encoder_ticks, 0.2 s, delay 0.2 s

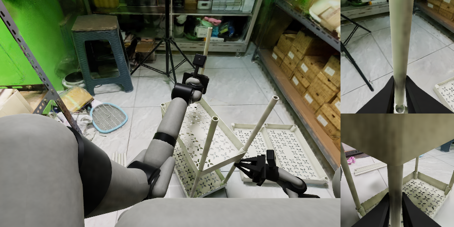R joints 25 41 4 -87 32 -35 -77, 381 -204 225, 36 93 -7, 93 -36 0, 14. L joints -7 -13 -20 -93 -9 36 -6, 684 -73 406, 84 -42 -35, -44 -90 0, 14. Torso joints 99. Base. Camera 64 62 827, 70 -1 -72, 0 -100 1
2330,2513,2091,1062,2415,1654,1169,14,1972,1897,1817,994,1948,2460,1975,14,99,0,0,2048

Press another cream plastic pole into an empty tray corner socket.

2330,2513,2091,1062,2415,1654,1169,0,1971,1894,1817,1014,1944,2434,1976,0,99,0,0,2048
